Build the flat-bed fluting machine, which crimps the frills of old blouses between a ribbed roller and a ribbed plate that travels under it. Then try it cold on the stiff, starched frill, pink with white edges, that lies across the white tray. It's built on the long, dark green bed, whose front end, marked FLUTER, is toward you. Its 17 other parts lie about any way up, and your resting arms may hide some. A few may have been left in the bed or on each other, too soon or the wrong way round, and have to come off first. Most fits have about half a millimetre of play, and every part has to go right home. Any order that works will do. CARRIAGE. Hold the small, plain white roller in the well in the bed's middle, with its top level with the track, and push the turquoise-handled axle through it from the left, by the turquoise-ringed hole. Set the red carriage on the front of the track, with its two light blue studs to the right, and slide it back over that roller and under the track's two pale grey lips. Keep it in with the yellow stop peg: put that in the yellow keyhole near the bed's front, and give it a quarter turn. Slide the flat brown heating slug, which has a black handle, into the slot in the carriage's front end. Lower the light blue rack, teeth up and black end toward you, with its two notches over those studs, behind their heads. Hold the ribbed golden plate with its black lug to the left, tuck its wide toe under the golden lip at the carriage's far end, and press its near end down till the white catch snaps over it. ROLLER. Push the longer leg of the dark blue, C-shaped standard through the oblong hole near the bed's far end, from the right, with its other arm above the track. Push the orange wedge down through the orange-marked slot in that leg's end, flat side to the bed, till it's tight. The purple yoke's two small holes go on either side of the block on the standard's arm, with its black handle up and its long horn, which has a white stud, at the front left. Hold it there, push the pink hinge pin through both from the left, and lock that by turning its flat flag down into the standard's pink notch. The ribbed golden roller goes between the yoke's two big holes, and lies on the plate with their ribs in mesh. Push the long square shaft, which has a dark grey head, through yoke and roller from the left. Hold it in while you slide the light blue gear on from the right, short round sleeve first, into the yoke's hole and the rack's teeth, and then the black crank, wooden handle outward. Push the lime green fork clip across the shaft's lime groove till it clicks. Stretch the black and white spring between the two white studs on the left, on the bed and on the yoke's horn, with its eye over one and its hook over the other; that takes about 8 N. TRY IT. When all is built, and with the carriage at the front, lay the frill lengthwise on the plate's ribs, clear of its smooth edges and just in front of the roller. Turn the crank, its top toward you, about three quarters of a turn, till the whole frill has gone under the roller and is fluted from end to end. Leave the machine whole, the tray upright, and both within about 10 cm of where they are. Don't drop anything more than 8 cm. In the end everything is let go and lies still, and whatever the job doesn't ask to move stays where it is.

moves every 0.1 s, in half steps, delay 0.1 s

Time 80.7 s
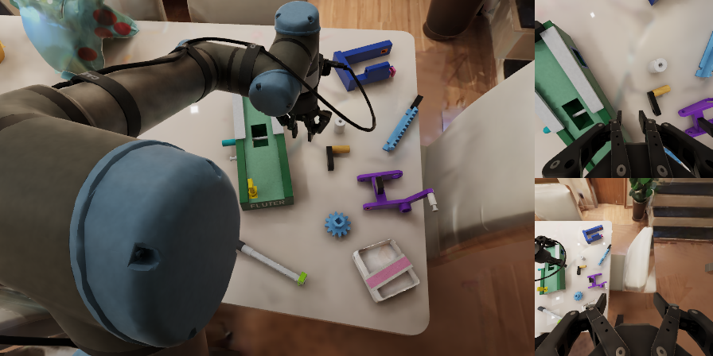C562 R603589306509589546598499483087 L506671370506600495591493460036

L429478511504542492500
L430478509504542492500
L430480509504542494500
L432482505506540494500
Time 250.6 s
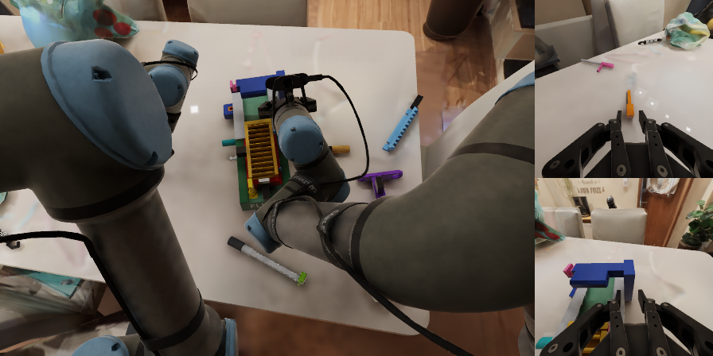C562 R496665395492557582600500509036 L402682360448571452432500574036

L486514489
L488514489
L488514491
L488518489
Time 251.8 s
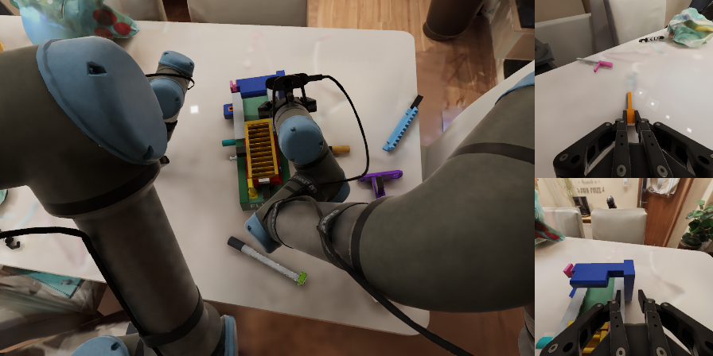C562 R496665395492557582600500509036 L399686357448571452432500574016

L500500500500500500483
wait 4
L500488500
L500476500
L500466500
L500466502
L500466502
L500468502
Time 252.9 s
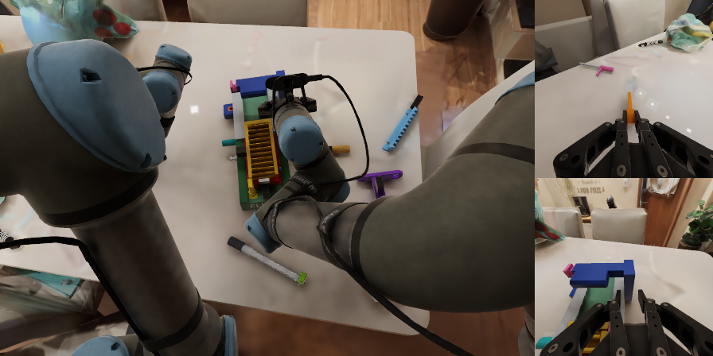C562 R496665395492557582600500509036 L399681357448571452432500574017

L500478502
L500490500
hold
hold
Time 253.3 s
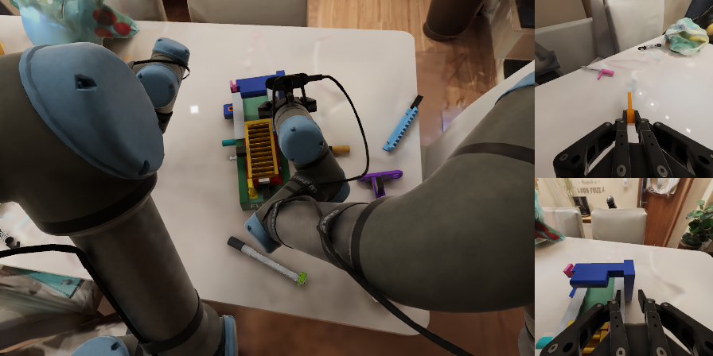C562 R496665395492557582600500509036 L399678357448571452432500574017

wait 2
L502500500500500498490
L514502501503500488490
L530504501505500474490
L546504504510502460490
L562500511514506449490
L575492521521510441490
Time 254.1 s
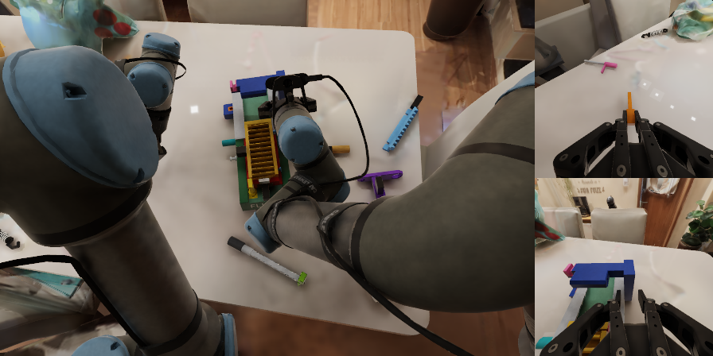C562 R496665395492557582600500509036 L403678358458578454433507574017

L585482534527516435490
L590470546535520435490
L594454556541526436490
L593438562547530440490
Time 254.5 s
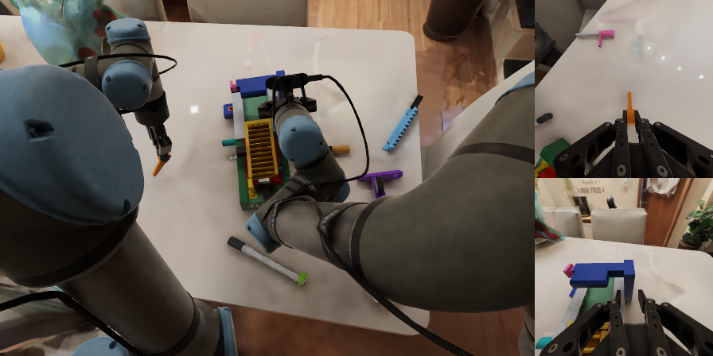C562 R496665395492557582600500509036 L420675364493596474448519583017

L587424564551532444490
L579418562552532452490
L568416555548530460490
L554422542541526470490
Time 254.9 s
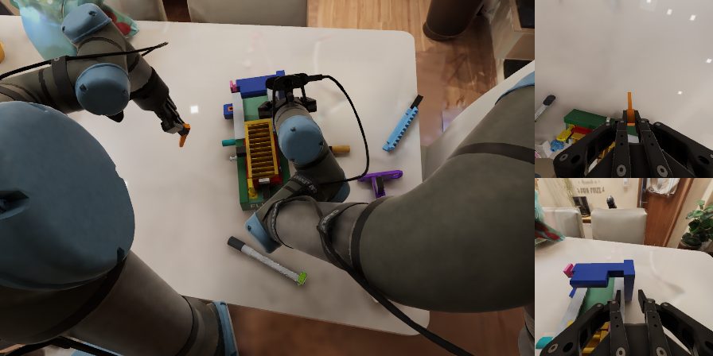C562 R496665395492557582600500509036 L434663374521598500467507594017

L539436532533520479490
L523458519523512487490
L512482509510506494490
L502496502
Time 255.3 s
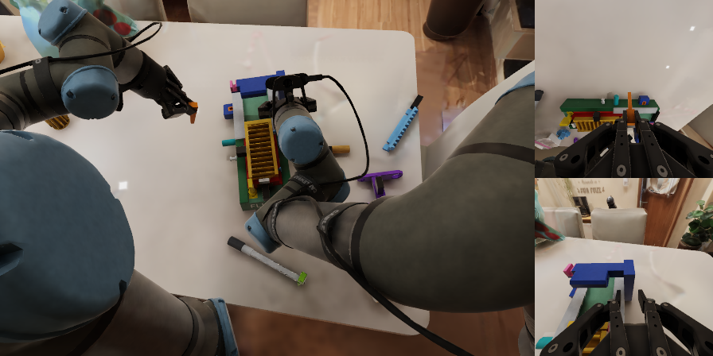C562 R496665395492557582600500509036 L442651381537591517481489598017

hold
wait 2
L509510512502502494490
L534532546511512478490
L560556583522522461490
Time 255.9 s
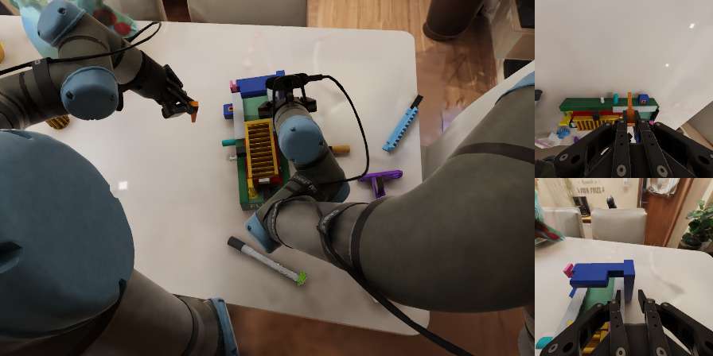C562 R496665395492557582600500509036 L443651381538591518481489598017

L573570603530528451490
L566566593530524453490
L545546564524516465490
L519522529511506482490
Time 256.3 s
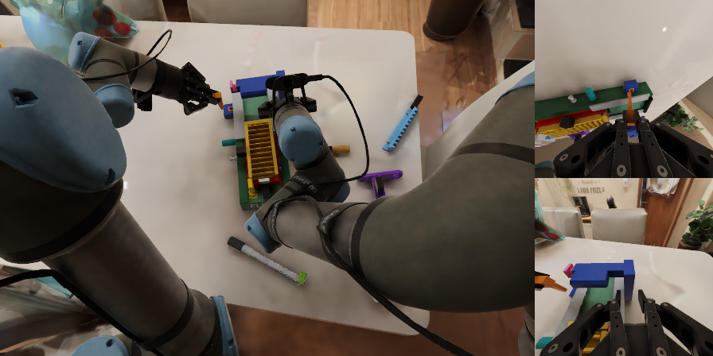C562 R496665395492557582600500509036 L455662398565572524492475597017

L504506508504502496490
hold
hold
hold
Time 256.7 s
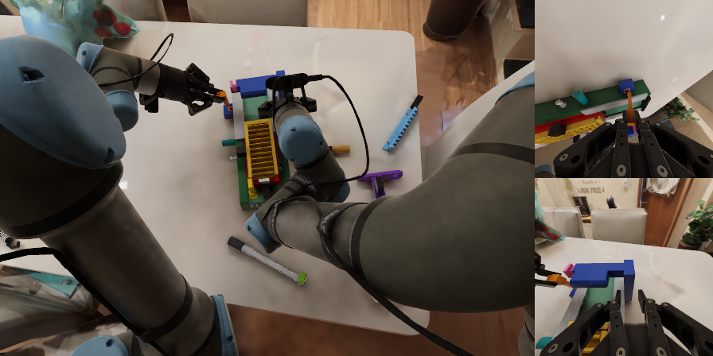C562 R496665395492557582600500509036 L457664400569568525492473596017

hold
L504504500
L508508500
L508508500
L508510498498500500490
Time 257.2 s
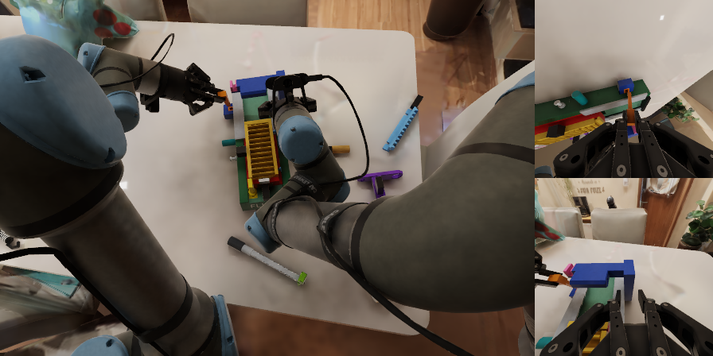C562 R496665395492557582600500509036 L457665401569568525492472596017

L506510498
L506510498
L504510498
L502510498
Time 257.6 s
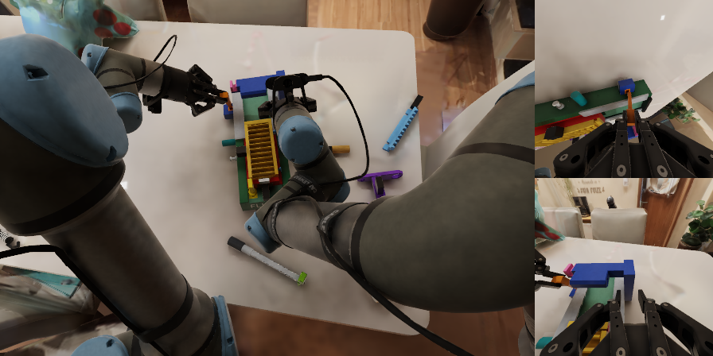C562 R496665395492557582600500509036 L458666401569568525492472596017

L502510498
L502508496
L502506496496500502490
L500506496
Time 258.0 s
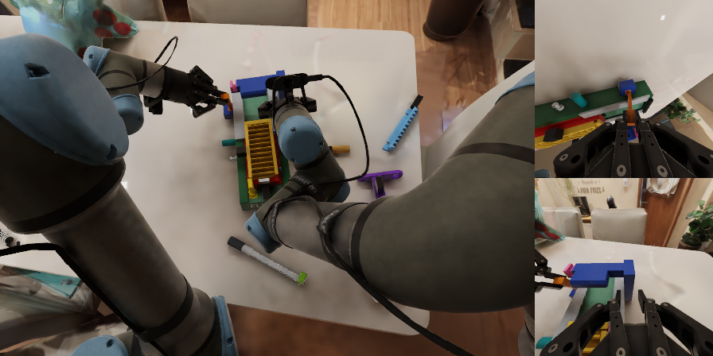C562 R496665395492557582600500509036 L459667400568568525492473596017

L500502500492500500490
L500502502490500498490
L500502504490500498490
L500502504492500500490
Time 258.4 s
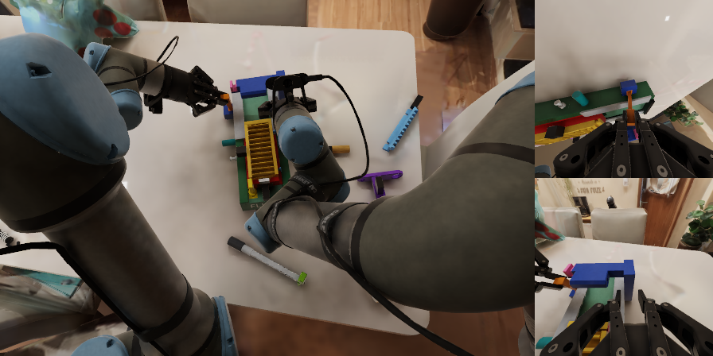C562 R496665395492557582600500509036 L458667400569569522492477597017

L500502504492500500490
L500502502492500500490
L500502502490500500490
L502502502490500500490
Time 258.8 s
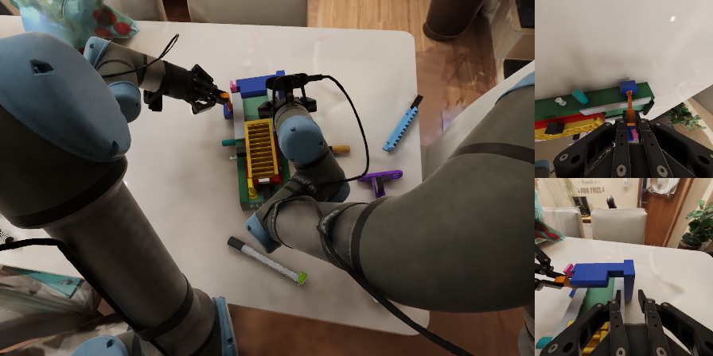C562 R496665395492557582600500509036 L458667401569570519492481598017

L502502504490500500490
L502504504492500500490
L500504504492500500490
L500504504492500500490
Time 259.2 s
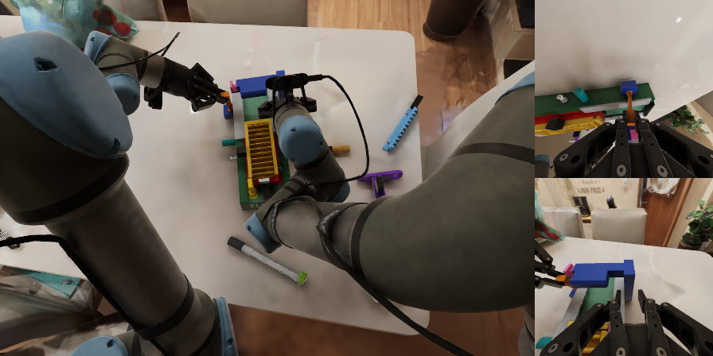C562 R496665395492557582600500509036 L458667402569571515492487599017

L500504504490500498490
L500504504490500498490
L500504504490500498490
hold
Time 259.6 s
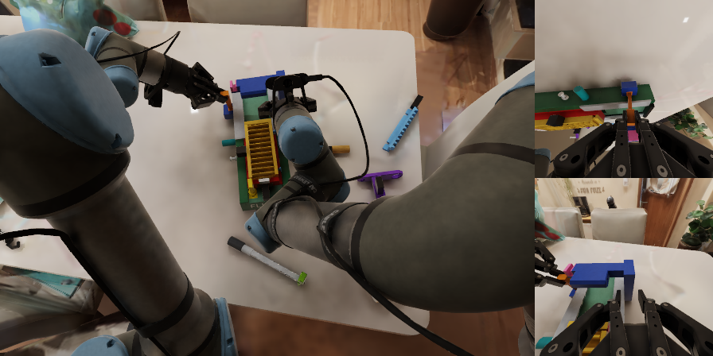C562 R496665395492557582600500509036 L458667403569571512492492599017

hold
hold
hold
L502504500496500500490
L502506502492500500490
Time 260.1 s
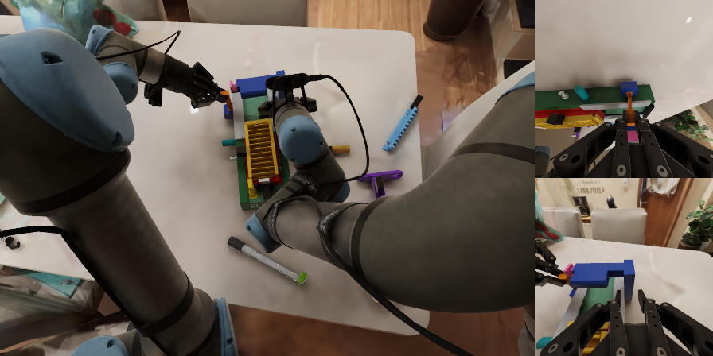C562 R496665395492557582600500509036 L458668403570571510492494600017

L500508504490500500490
L500508506490500500490
L500510504492500500490
L502512502
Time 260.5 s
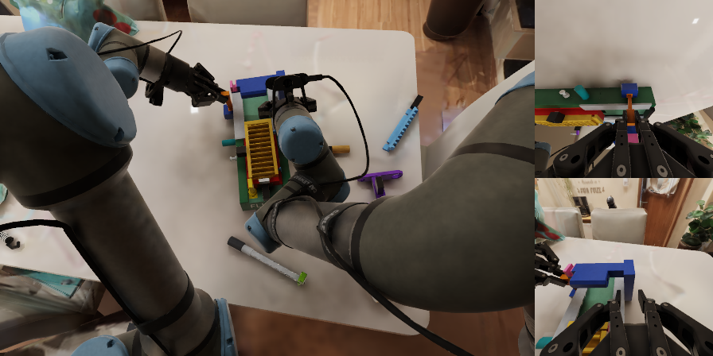C562 R496665395492557582600500509036 L458669404570571506492500600017

L500512500
L500508500
L500508500
L500508500
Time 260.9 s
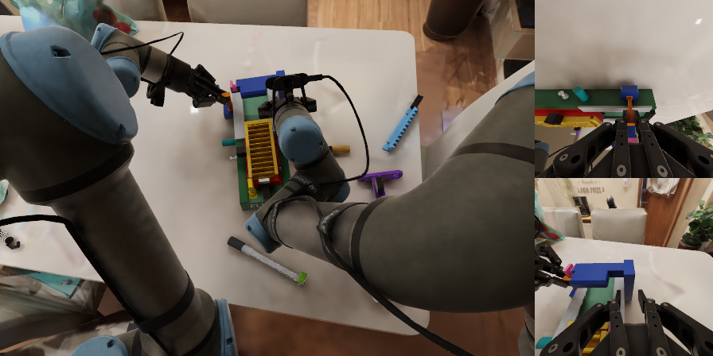C562 R496665395492557582600500509036 L458671404570571505492501600017

L500508500
L502508498
L500508498
L500508498
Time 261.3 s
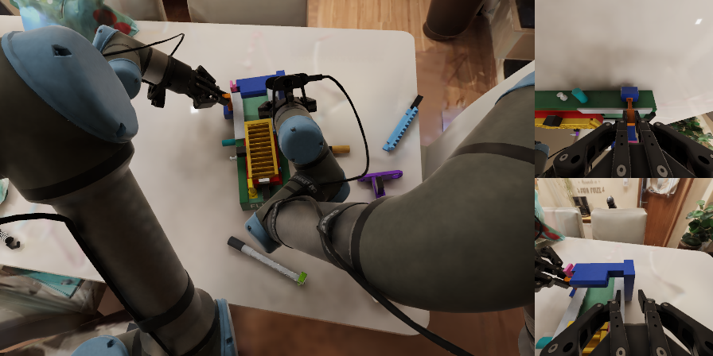C562 R496665395492557582600500509036 L459672404570571505492501600017

L500506500
L500506500
L500506500
L500506500
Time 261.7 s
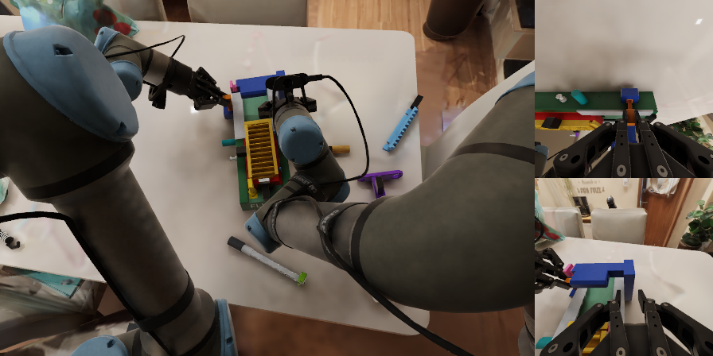C562 R496665395492557582600500509036 L459673404570571505492501600017

L500506500
L500506500
L500506498
L500506498
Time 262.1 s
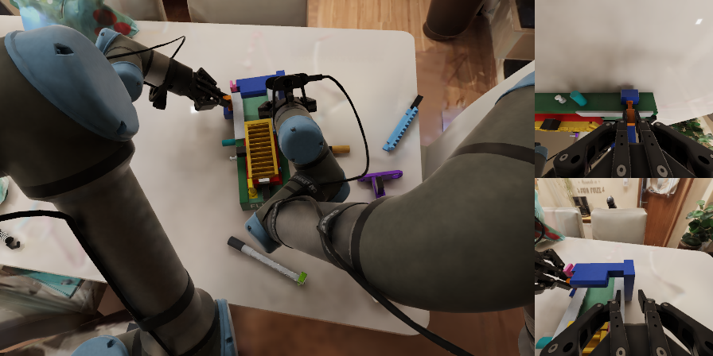C562 R496665395492557582600500509036 L459674404570571505492501600017

L500508498
L500508498
L500508498
L500506498
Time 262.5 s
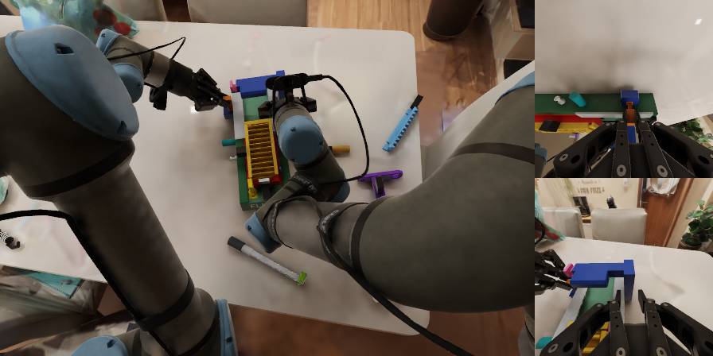C562 R496665395492557582600500509036 L459674404570571505492501600016

L500506498
L500506498
L500506498
L500506498
L500506498
L500506498
L500506498
L500506498
L500506498
L500506498
L500506498
L500504498
L500504498500500500519
L500504498500500500519
L500504498500500500519
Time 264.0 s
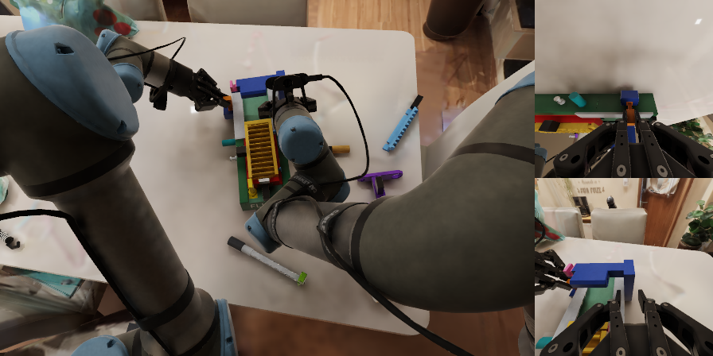C562 R496665395492557582600500509036 L459674404570571505492501600016

L498502498500500500512
L490492498
L482484497
L476476499
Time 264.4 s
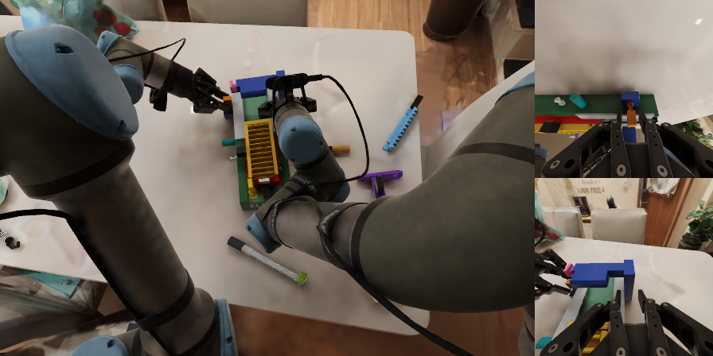C562 R496665395492557582600500509036 L458674403570571505492501600035

L476474501
L476472501
L476472501
L484480501
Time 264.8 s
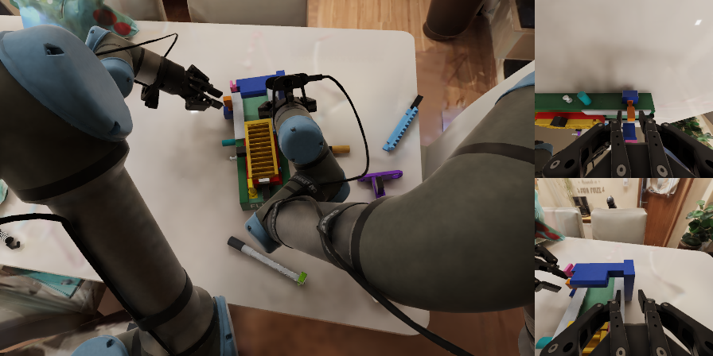C562 R496665395492557582600500509036 L454671403570571505492501600035

L492490502
L498496500
L498496500
L498496500
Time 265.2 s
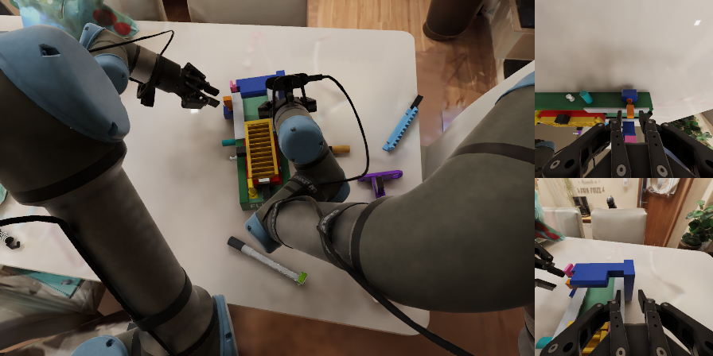C562 R496665395492557582600500509036 L453669403570571505492501600035

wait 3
R504500500498498496500
R514502499495492484500
R530506497491484470500
R544508496488474457500
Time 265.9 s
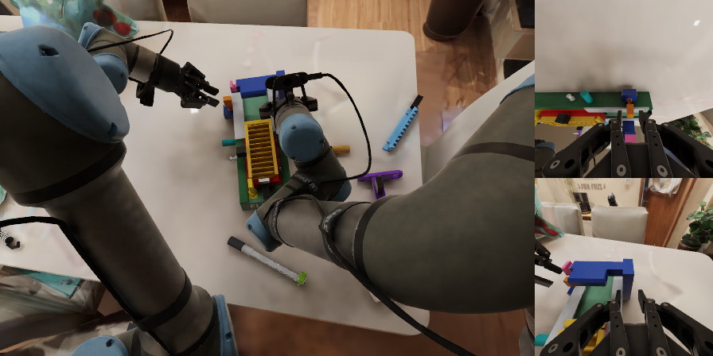C562 R498666395494559581599495512036 L452669403570571505492501600035

R556510493486468449500
R561510489482464447500
R561510485482462449500
R557508483482464455500
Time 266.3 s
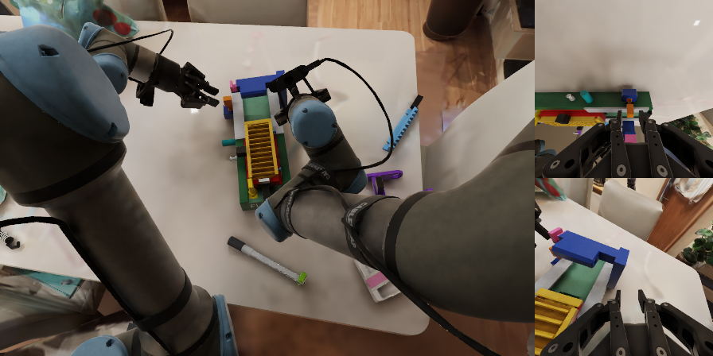C562 R506667394497566575591470529036 L452669403570571505492501600035

R547508484486470463500
R531504489491482478500
R512502495496492490500
hold
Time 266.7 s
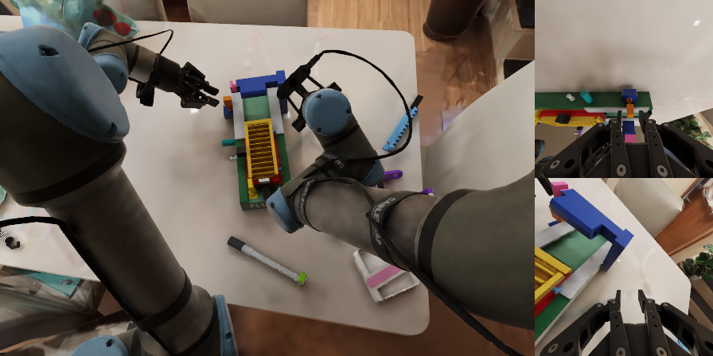C562 R515669391500573568574454549036 L452669403570571505492501600035

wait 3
R502502500498498498500
R506502500498496496500
R512504503496492492500
R516506505495488488500
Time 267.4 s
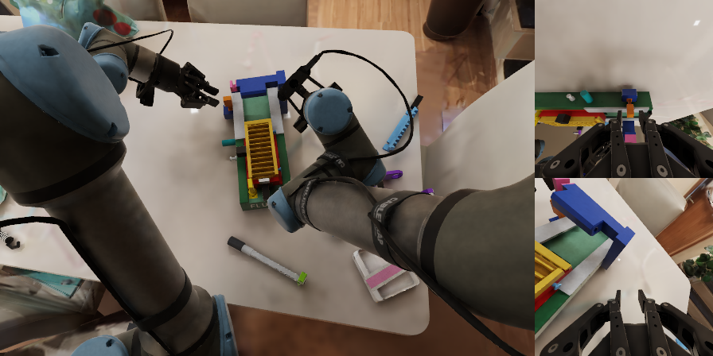C562 R515669391500574568572453551036 L452669403570571505492501600035

R524510505491484482500
R528512507489480477500
R534512506485474475500
R538514506483470473500
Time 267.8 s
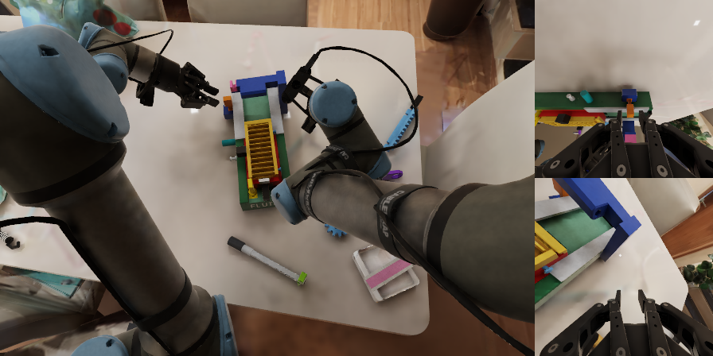C562 R519671392502577564562449559036 L452669403570571505492501600035

R544516504481468471500
R548516502481466471500
R552516500479462471500
R556514499477458471500
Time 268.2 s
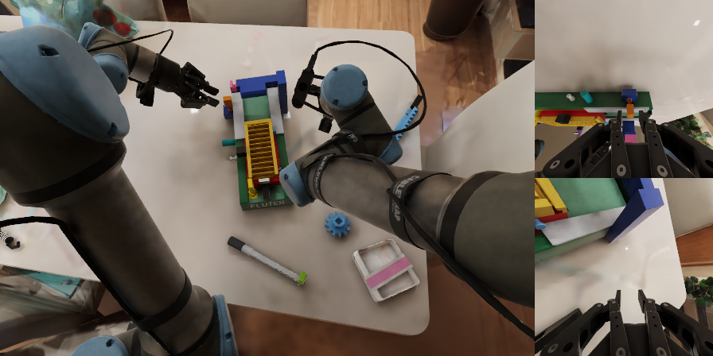C562 R528674392505584554536448577036 L452669403570571505492501600035

R558514497475456471500
R560512493475454473500
R560512491473454475500
R561510487473452479500
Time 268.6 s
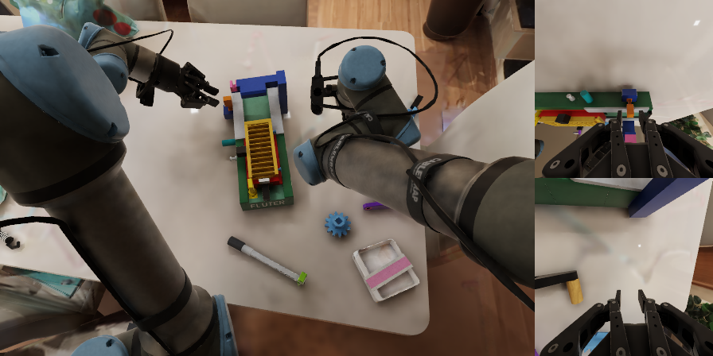C562 R538677391507590542504457590036 L452669403570571505492501600035

R561508485473452481500
R561506481473450483500
R561502481473452485500
R559502479473452487500
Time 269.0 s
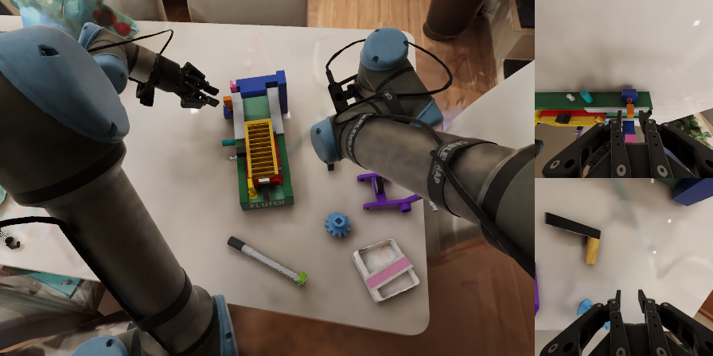C562 R549679388508596528471475593036 L452669403570571505492501600035

R557500477474454491500
R553498476476456493500
R549496476476458497500
R545496478478460497500
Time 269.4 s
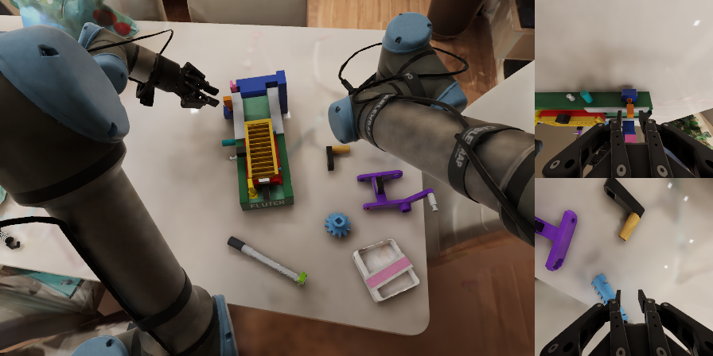C562 R559679383507599514445492583036 L452669403570571505492501600035

R541496478480464499500
R537496478482468501500
R533494479484472503500
R529492483488476503500
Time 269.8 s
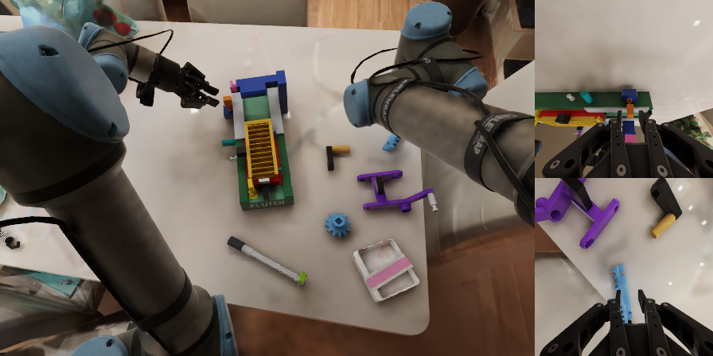C562 R567678379506600503428502569036 L452669403570571505492501600035

R523494487492480502500
R516494491494486502500
R508496496496492502500
R504496500
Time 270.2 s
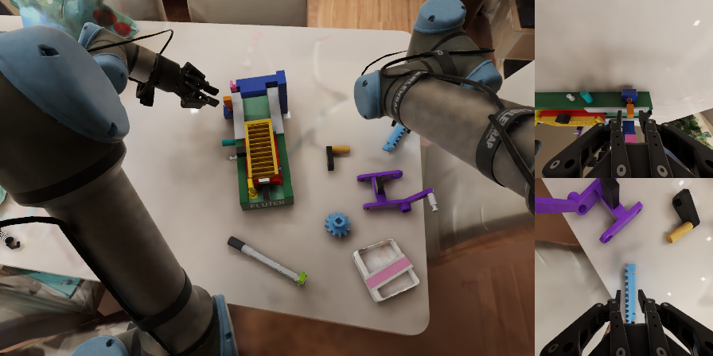C562 R570678376505600498420505560036 L452669403570571505492501600035

hold
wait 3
R500512500
R502526500
R502530498
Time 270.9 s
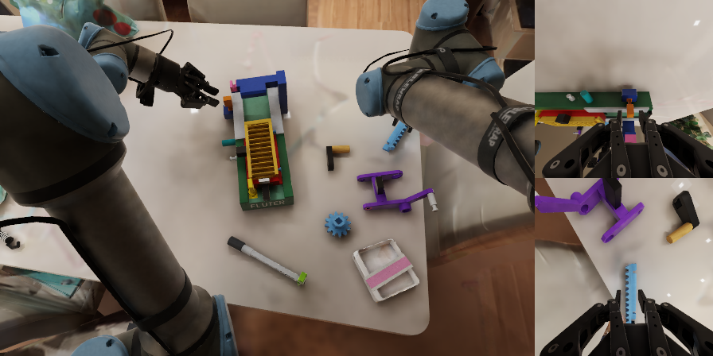C562 R571678377504600498420505559036 L452669403570571505492501600035

R502532498
R502530498
R502526498
R502522496
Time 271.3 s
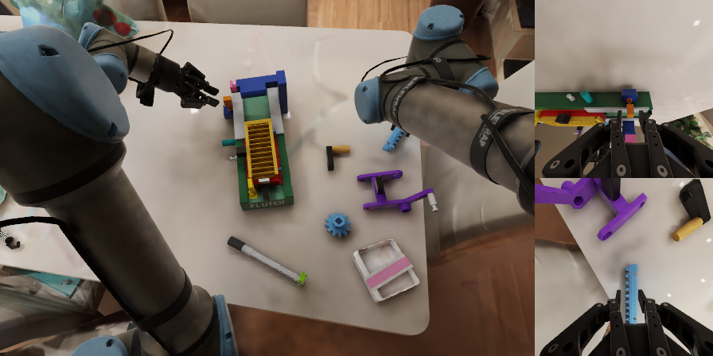C562 R571682377504600498420504559036 L452669403570571505492501600035

R500522496
R500526498
R500518498
R500510498
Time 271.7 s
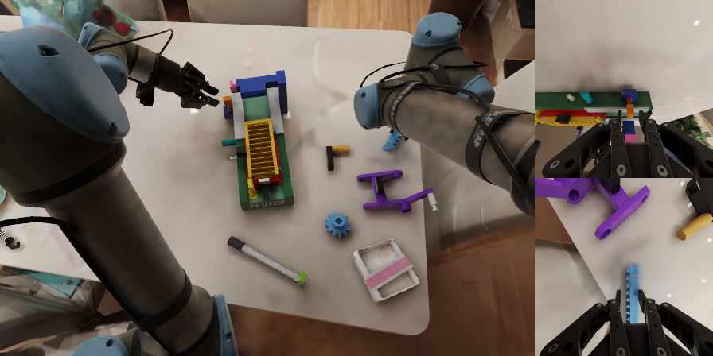C562 R571686376504600498420505559036 L452669403570571505492501600035

R500504498498500498464
R500502498500500498464
R500502498500500498466
R500502498500500500483
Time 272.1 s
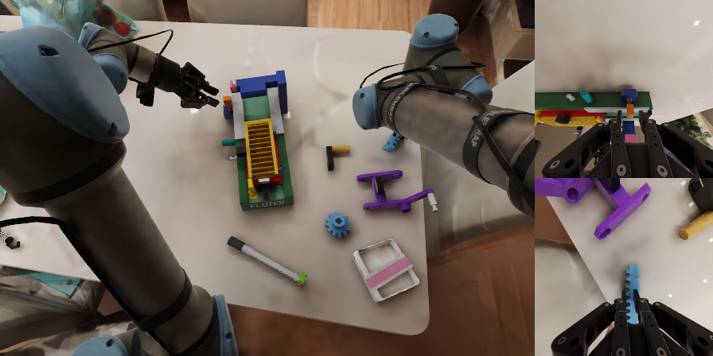C562 R571687376505600498420505559016 L452669403570571505492501600035

R500502498498500500486
R500502498498500500486
R500502500500500500486
hold
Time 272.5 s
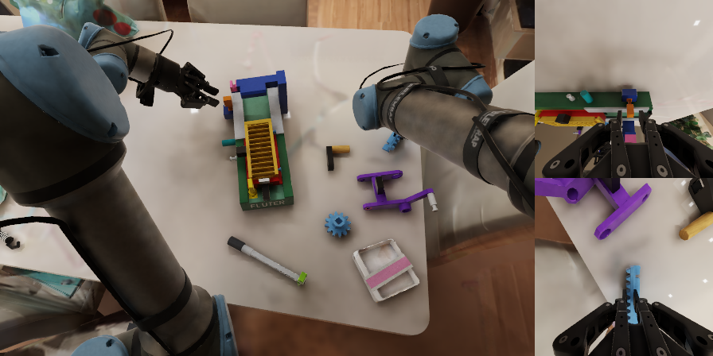C562 R571687376505600497420505559014 L452669403570571505492501600035

hold
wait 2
R500490500
R500478500
R500466500
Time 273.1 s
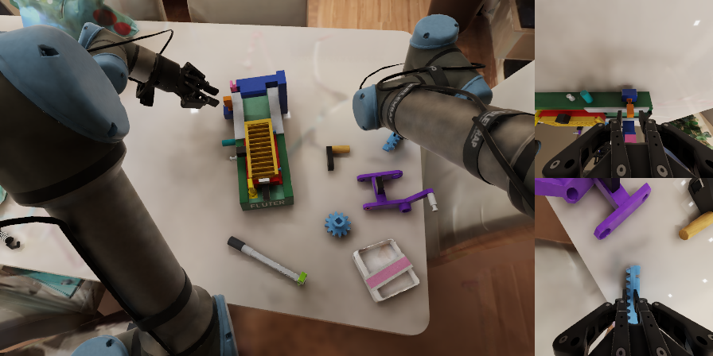C562 R571686376505600497420505559014 L452669403570571505492501600035

R500460502
R500460502
R500462502
R500474504
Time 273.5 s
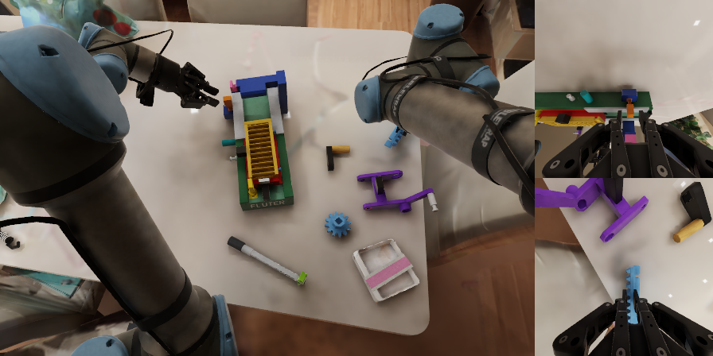C562 R571681376505600497420506559014 L452669403570571505492501600035

R500486502
R500494502
R500494502
R500494502
R500494502
R500496502
